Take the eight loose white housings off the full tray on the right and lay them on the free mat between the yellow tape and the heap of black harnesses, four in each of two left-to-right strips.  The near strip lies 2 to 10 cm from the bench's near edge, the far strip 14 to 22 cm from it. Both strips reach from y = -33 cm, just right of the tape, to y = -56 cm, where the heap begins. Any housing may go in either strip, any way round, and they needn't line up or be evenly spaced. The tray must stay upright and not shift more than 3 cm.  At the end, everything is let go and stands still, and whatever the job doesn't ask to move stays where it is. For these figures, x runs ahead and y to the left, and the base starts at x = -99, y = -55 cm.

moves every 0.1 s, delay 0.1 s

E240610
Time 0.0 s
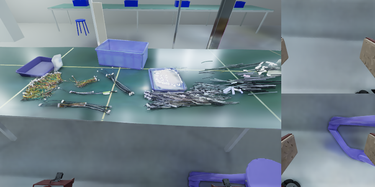C540 R611714311503587549600497499074e611640204 L402710317500585552600501499074e395639208 E491545

R503500500 L498500501 E240610
R503500500 E287562
E358514
E430501
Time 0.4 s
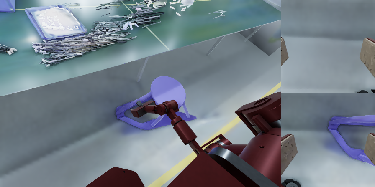C555 R544707353474587542582497557074e605633267 L369703239470585543582501557074e426632145 E459562

E483501
hold
hold
R501499502e500500501
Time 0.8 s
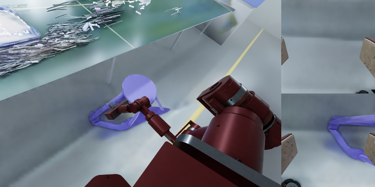C549 R513708363464587534564497577074e595633297 L375704207460585533565501576074e454633132 E448562

R502496505500498498500e499500505
R503491509500496496500e498500510
R505486514500495495500e497499515
R507482517499493494500e496499520
R509478519499492492500e495498524
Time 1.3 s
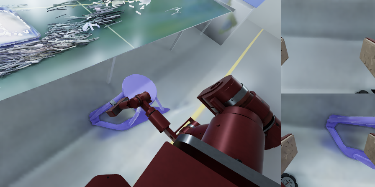C549 R515703368468590529556493582074e594632302 L375704207460585533565501576074e454633132 E448562

R511473519499491491500e494497526
R512469519498490491500e494495528
R514465518497489491500e494493531
R517461516497488491500e495492531
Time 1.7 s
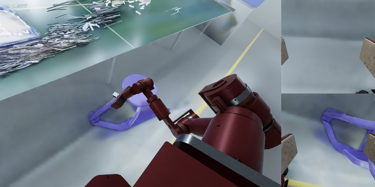C549 R520690376478595522541489591074e591630314 L375704207460585533565501576074e454633132 E448562

R518458514497487492500e495490531
R520456511497487492500e496489531
R522455508496487492500e496487531
R523455504496487492500e496486530
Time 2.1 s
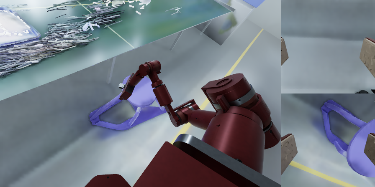C549 R529671380486598513519490598074e589626327 L375704207460585533565501576074e454633132 E448562

R523456501496488493500e496486527
R523458499495488494500e497486525
R522461497496489494500e498486523
R521465495497490495500e499487519
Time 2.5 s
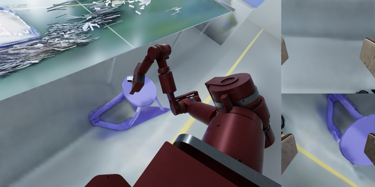C549 R539652380495600504499496600074e588620338 L375704207460585533565501576074e454633132 E448562

R519470495497492496500e500489516
R515476496497494497500e499491513
R511483497498495498500e500493509
R507490498e501496505
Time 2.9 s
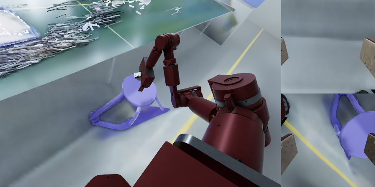C549 R546642378500600500488500599074e587616343 L375704207460585533565501576074e454633132 E448562

R503496499e500499502
hold
hold
hold
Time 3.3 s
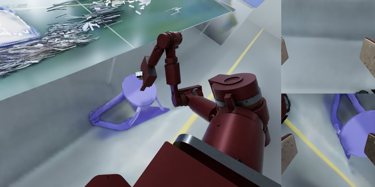C549 R547641377500600500487500599074e587616345 L375704207460585533565501576074e454633132 E448562

hold
B504497504
B508495508
B512493511
B515491513
B517490514
B517490514
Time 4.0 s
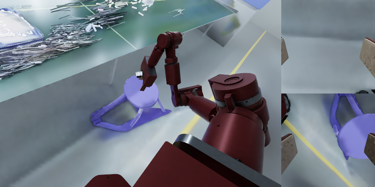C549 R545641378500600500487500599074e586616346 L374704207460585533564501577074e454633132 E448562

B517490514
B517490515
B516490515
B516490515
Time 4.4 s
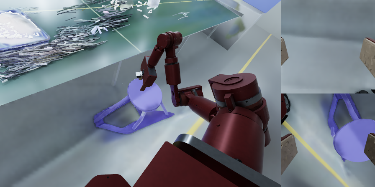C550 R542646376500600500488500599074e583621342 L369709206460585533565501576074e449638131 E448562

B516490515
B517490515
B517490515
B517490515
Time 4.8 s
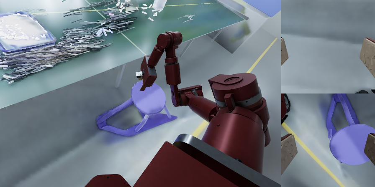C550 R547641373500600500487500599074e588616340 L375704203460585533565501576074e455633128 E448562

B517490515
B516490515
B516490515
B516490515
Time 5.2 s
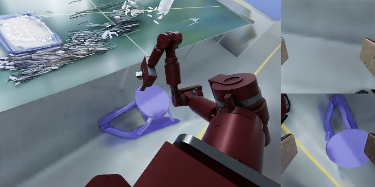C550 R544639378500600500489500599074e585614344 L370702209460585534566501575074e449631133 E448562

B516490515
B517490515
B517490514
B517490515
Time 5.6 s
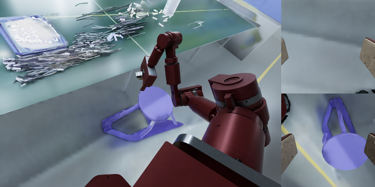C550 R544642377500600500488500599074e585617343 L371705207460585533565501576074e450634132 E448562

B516489515
B516489515
B516490515
B516490515
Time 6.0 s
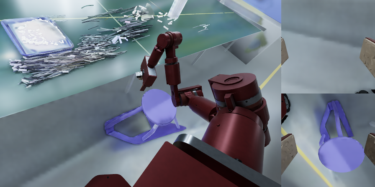C550 R544641379500600500487500599074e585616345 L372703208460585533565501576074e451633133 E448562

B517490515
B517490515
B517490515
B516490515
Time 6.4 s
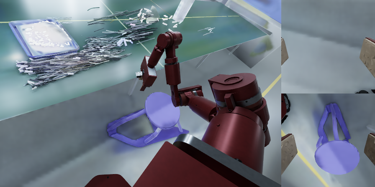C550 R549645378500600500488500599074e589620345 L375708209460585534565501576074e454637133 E448562

B516490515
B516490515
B516490515
B516489515
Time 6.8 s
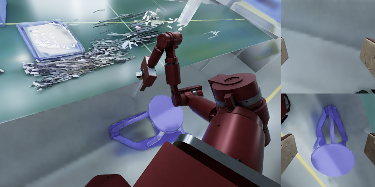C551 R543645375500600500490500599074e584620341 L368708209461585534566501575074e445637132 E448562

B516489515
B516489514
B517490515
B517490515
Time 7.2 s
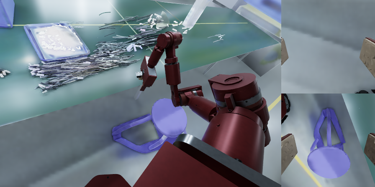C550 R547643376500600500488500599074e588618343 L375706206460585533565501576074e454635131 E448562

B517490515
B516490515
B516490515
B516490515
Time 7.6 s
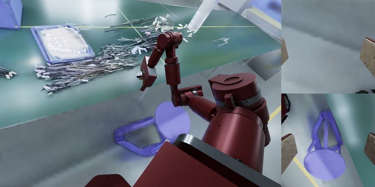C550 R542641376500600500488500599074e583616343 L368704207460585534565501576074e447633131 E448562

B516490515
B516490515
B516489515
B516489515
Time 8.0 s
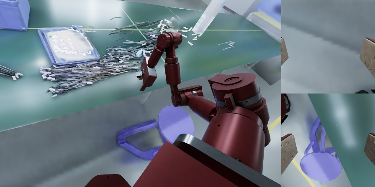C550 R545644374500600500488500599074e586619341 L372706205460585533565501576074e451636129 E448562

B516489515
B516490515
B516490515
B516490514
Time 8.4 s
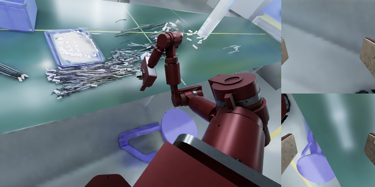C551 R548647373500600500489500599074e588621339 L373709205460585534566501575074e451638129 E448562

B516490515
B516490515
B516490515
B516490515
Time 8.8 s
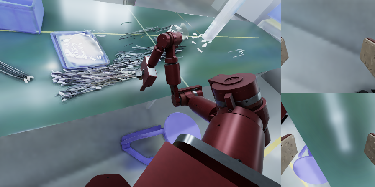C549 R545636375500600500488500599074e586611341 L372699205460585533565501576074e452628130 E448562

B516489515
B516489515
B516489515
B517490515
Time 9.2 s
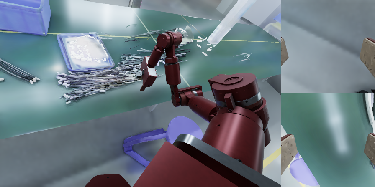C550 R541640379500600500487500599074e582615345 L370703208460585533565501576074e449632133 E448562

B516490515
B516490515
B516490515
B516490515
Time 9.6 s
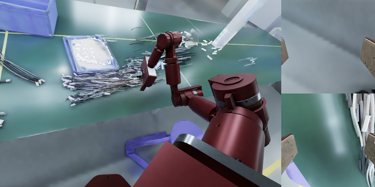C550 R544640375500600500488500599074e585615342 L371703206460585534565501576074e450632131 E448562

B516489515
B516489515
B516489515
B516490514
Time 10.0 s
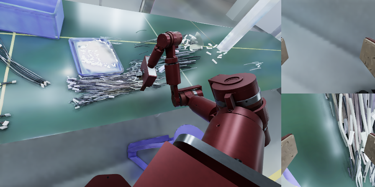C550 R547645380500600500487500599074e588620347 L375707210460585533565501576074e454637135 E448562

B516490514
B516490515
B516490515
B516489515
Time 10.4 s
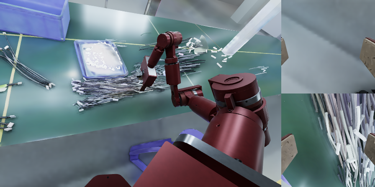C550 R546641378500600500488500599074e587616345 L373703208460585533565501576074e453633133 E448562

B516489515
B516489515
B516490515
B516490515
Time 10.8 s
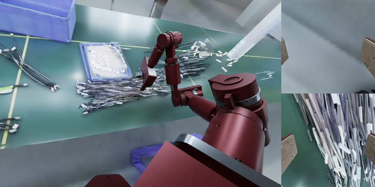C550 R545640377500600500487500599074e586615344 L373703206460585533565501576074e453632131 E448562

B516490515
B516490515
B516490515
B516490515
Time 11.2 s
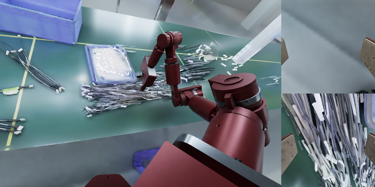C550 R544641376500600500489500599074e585616342 L370704208460585534566501575074e448633132 E448562

B516490515
B516490515
B516490515
B516490515
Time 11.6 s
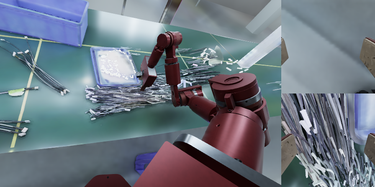C550 R543640374500600500488500599074e584615340 L370703204460585533565501576074e449632129 E448562

B516490515
B516490515
B517491515
B517491514
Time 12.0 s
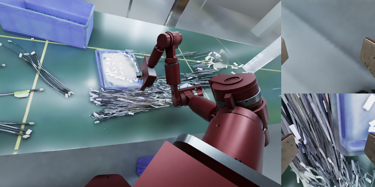C550 R544641375500600500487500599074e585616342 L373704204460585533564501576074e453633130 E448562

B517491514
B517491515
B517491515
B517491515
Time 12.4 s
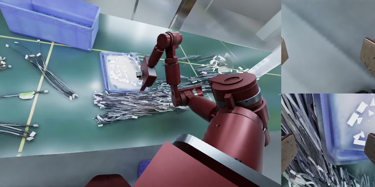C550 R548643381500600500488500599074e589618347 L375705211460585533565501576074e454635136 E448562

B517491515
B517492515
B517492515
B517492515
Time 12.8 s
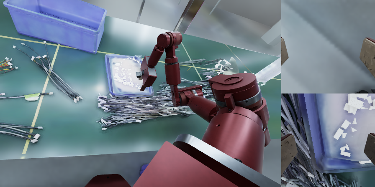C550 R544640377500600500487500599074e585615343 L372703206460585533565501576074e451632131 E448562

B517491515
B517491515
B517491515
B517491515
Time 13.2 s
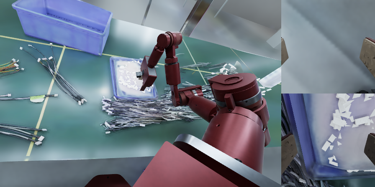C550 R548642376500600500488500599074e588617342 L375705206460585533565501576074e454634130 E448562

B517491515
B517491515
B517491515
B517491515
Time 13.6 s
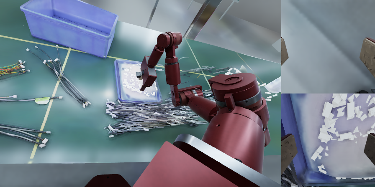C550 R547641376500600500488500599074e588616342 L373704207460585534566501576074e452633131 E448562

B517492515
B513494510
B508496506
hold
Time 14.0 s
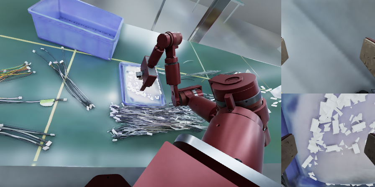C549 R545640376500600500488500599074e586615342 L372702207460585534565501576074e451632131 E448562

hold
hold
hold
R498506496500507500500e494506493
R497518487500524500500e484519473
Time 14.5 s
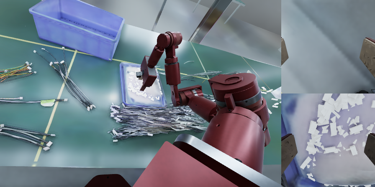C549 R546640376499600500493500600074e585617339 L372702207460585534566501575074e451632131 E448562

R500526478499536500500e478527458
R503522479499530500500e484521463
R502510489499512500500e494509483
R501502498
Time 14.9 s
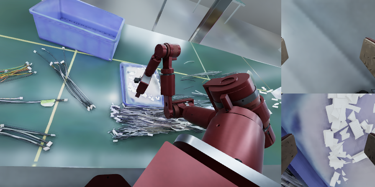C549 R546648368500600499531501595074e579623329 L372702207460585534566501575074e451632131 E448562

hold
hold
hold
R500501500500500500460
R500502500500500500460
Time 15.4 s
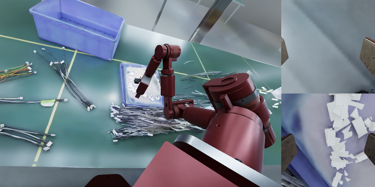C549 R546648368500600499532501595048e579624328 L372702207460585534566501575074e451632131 E448562

R500501500500500500476
R501501500500500500487
R501502500
hold
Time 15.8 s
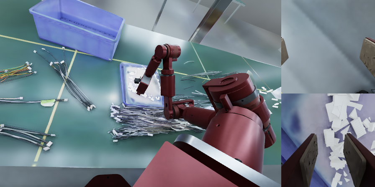C549 R546649368499600499532501595026e579624328 L372702207460585534566501575074e451632131 E448562

R500502501
R500503501
hold
R500501500e506499502
